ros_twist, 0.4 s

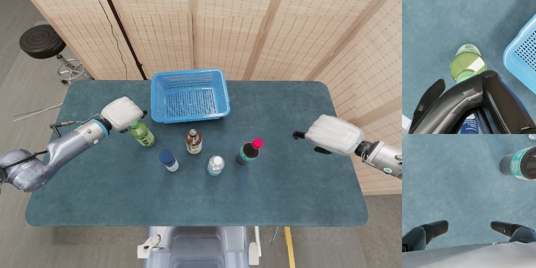R 447 -336 251, 1 0 -100, 53 85 0, 55, tips -12 93 120, -25 139 134, -27 83 82, -42 84 70, -57 82 62. L 522 243 195, 0 0 -100, 74 -67 0, 63, tips 19 87 126, 34 140 135, 32 80 80, 45 82 66, 61 82 59. Camera 264 -8 740, 38 1 -92, 4 -100 1

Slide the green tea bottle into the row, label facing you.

right_twist: {linear: {x: 0.000, y: 0.000, z: 0.000}, angular: {x: 0.00, y: 0.00, z: 0.00}}
right_gripper: {position: 0.062}
right_thumb: {thumb_x: 0.000, thumb_y: 0.000, thumb_z: 0.000}
right_index: {index_x: 0.000, index_y: 0.000, index_z: 0.000}
right_middle: {middle_x: 0.000, middle_y: 0.000, middle_z: 0.000}
right_ring: {ring_x: 0.000, ring_y: 0.000, ring_z: 0.000}
right_little: {little_x: 0.000, little_y: 0.000, little_z: 0.000}
left_twist: {linear: {x: 0.000, y: 0.002, z: 0.000}, angular: {x: 0.01, y: 0.00, z: -0.01}}
left_gripper: {position: 0.000}
left_thumb: {thumb_x: -0.010, thumb_y: 0.026, thumb_z: -0.030}
left_index: {index_x: 0.000, index_y: -0.039, index_z: -0.004}
left_middle: {middle_x: 0.000, middle_y: 0.000, middle_z: 0.000}
left_ring: {ring_x: 0.000, ring_y: 0.000, ring_z: 0.000}
left_little: {little_x: 0.000, little_y: 0.000, little_z: 0.000}
